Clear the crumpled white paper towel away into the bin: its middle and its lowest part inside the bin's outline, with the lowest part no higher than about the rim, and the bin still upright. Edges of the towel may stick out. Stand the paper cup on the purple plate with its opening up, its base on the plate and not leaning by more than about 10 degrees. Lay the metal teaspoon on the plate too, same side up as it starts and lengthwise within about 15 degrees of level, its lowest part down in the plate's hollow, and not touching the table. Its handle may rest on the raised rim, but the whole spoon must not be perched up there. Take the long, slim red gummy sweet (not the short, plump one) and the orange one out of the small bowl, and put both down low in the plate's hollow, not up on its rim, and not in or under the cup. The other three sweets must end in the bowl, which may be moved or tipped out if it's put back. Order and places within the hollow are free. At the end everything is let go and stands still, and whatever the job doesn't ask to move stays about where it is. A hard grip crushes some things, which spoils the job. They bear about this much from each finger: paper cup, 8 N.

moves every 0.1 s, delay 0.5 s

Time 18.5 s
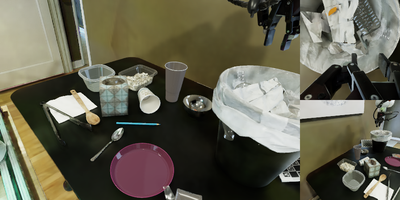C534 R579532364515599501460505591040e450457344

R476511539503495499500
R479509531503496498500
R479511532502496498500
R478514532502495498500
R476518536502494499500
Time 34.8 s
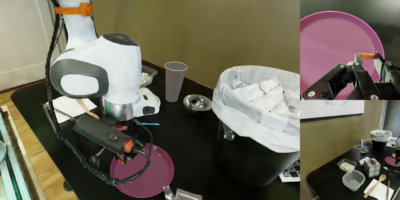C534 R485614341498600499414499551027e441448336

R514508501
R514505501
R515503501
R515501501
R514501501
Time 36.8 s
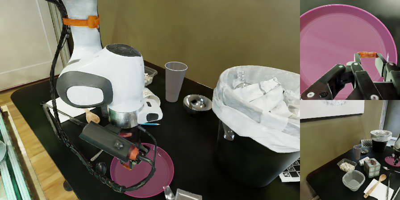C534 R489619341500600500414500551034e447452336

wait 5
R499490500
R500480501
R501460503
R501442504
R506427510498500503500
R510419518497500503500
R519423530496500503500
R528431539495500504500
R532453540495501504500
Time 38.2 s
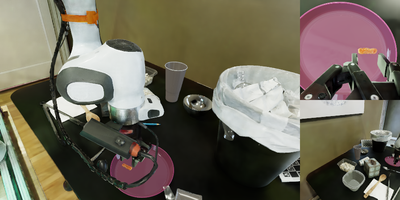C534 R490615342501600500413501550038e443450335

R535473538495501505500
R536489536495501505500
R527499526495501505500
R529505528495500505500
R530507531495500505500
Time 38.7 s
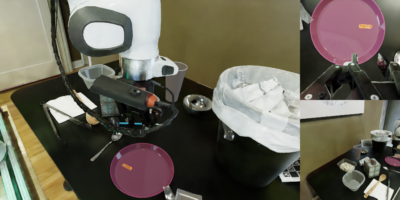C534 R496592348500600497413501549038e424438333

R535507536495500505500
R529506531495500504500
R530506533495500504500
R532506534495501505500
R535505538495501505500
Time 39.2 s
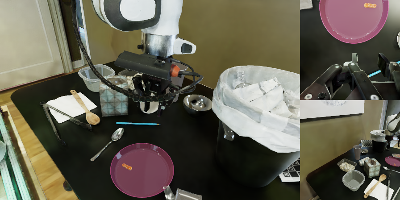C534 R507583361498600493412502548038e426440337

R529504531495501504500
R530505533495500504500
R531506534495500504500
R535505539494500505500
R529505533495500504500
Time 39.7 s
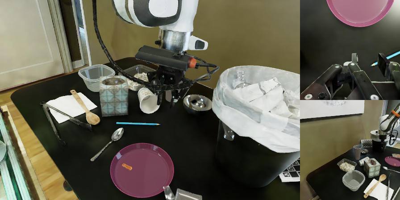C534 R518584371496599489412501547038e434445343

R530509534495500504500
R531514535495500504500
R534516538494500504500
R527514532495500504500
R527520533495500504500
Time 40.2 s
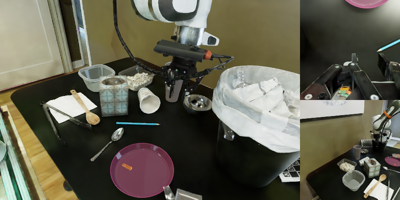C534 R528583381494599486411501547038e442452349

R527525533495500504500
R529529535495500503500
R524526530495500503500
R522525530496501502500
R520521528497501502500
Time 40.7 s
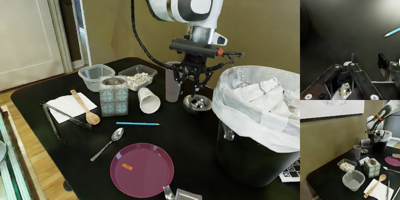C534 R538586391491598482411501546038e450463355

R519517527497501502500
R516514525498500502500
R513512523
R509510521
R506509519
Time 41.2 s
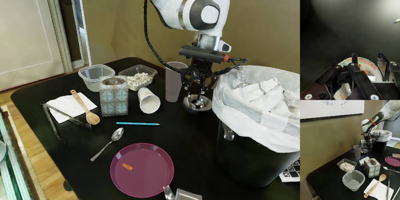C534 R546594399490597479411500545038e458476361

R504508518
R503507518
R503507518
R502508518
R500507516
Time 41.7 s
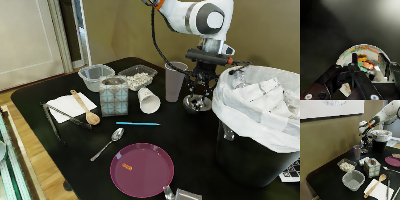C534 R552598404490597478411501545038e462487364

R498506514
R496504513
R495503512
R494502511
R493502511
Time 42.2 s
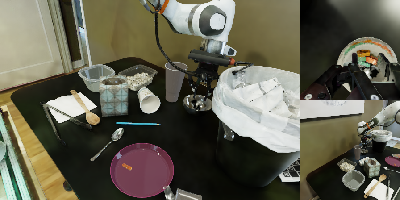C534 R555600406490597478411501545038e463493365

R494502511
R496501509
R499501505
hold
R501499498
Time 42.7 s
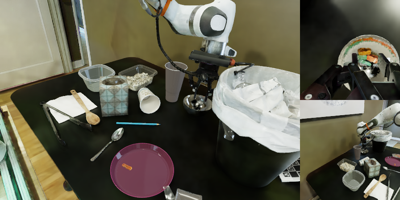C534 R556600407489597477411501545038e464497366

R501499497
R501499497
R500499497
hold
hold
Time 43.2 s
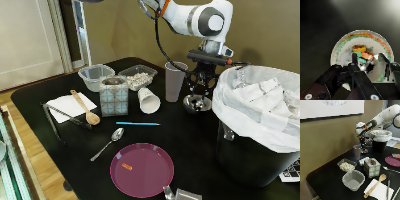C534 R554601410488597477411500545038e464499367

hold
hold
R498508499
R498517498500499500500
R497529496500498500500
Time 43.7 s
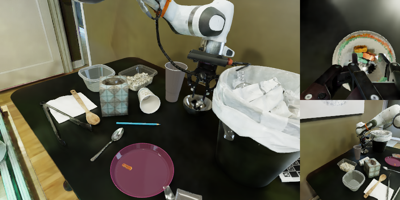C534 R555601409488597477411500546038e464499367

R498536496
R500538496500497499500
R502530497501497499500
R503524498501497498500
R505519499501497498500
R505516499501496498500
R504515499501496498500
R505515498501497498500
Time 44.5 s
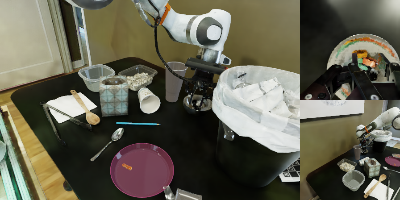C534 R553608408487596476411499546038e464502367

R504514498501497498500
R504514498501497498500
R504515498501497498500
R504512498501497499500
R504510499500497499500
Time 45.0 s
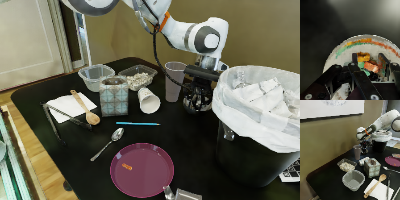C534 R552615408487596476411499545038e465505367

R504507499500497499500
R505505500501497498500
R505505500501497498500
R505505500501497498500
R503505499500497499500
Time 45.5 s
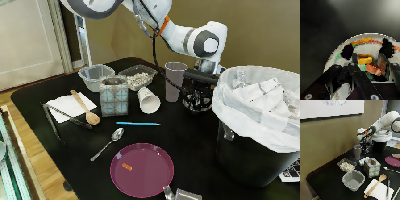C534 R552618407487596476411499545038e465507367

R502504499
R501503499
R501502499
R501502499
R500502499
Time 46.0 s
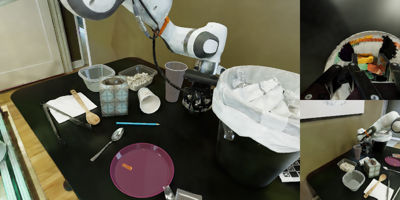C534 R553619407488596477410499544038e465507367

hold
hold
hold
hold
R499503500500500500492
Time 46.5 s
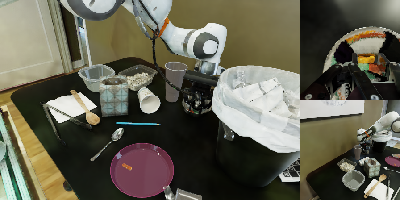C534 R553620407489596476410500543038e465507367

R498504500500500500492
R497505500500500500494
R497506499
R497506499500500500493
R497506499500500500494
R496506499500500500495
R496505499
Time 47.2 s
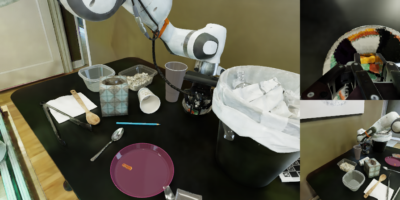C534 R553620407489596476409500542030e465508367

R495505499
R495505499
R495505499
R495505499
R495505499
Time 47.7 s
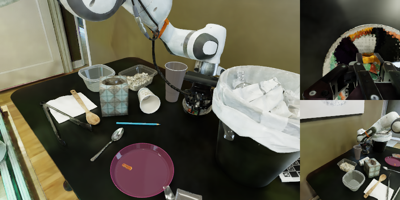C534 R554620407490597476409501542024e465508367

R495505499
R495505499
R495505499
R497496500
R499487501
R498478500
R497468499
R495448497
R492431495
R487415492501501501500
R485429491
R480425488500501503500
R469441478501502503500
R460452470502502503500
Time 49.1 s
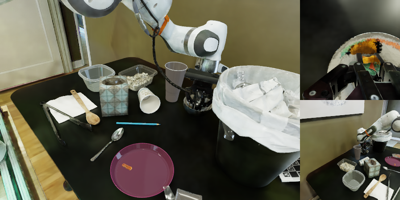C534 R555617407491597477409501542024e465506367

R455461465503502502500
R451471461504502501500
R448478460505502500500
R445482459505502500500
R453484468504502500500
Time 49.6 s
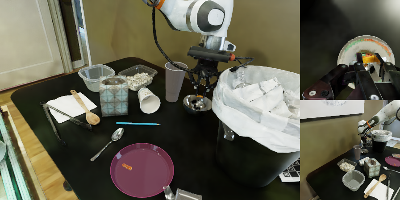C534 R554595406493597479410503543024e461487364

R454484469504502500500
R455485469504502500500
R453487466505502499500
R461487471505502499500
R460489470505502499500
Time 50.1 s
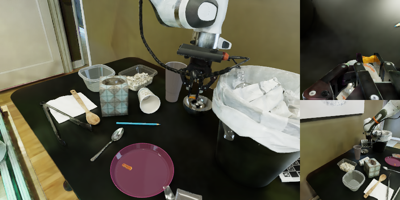C534 R543591393493598482410502544024e454468358

R459490470505502499500
R457493468505502499500
R464491474505502499500
R463493474505502499500
R463495473506502499500
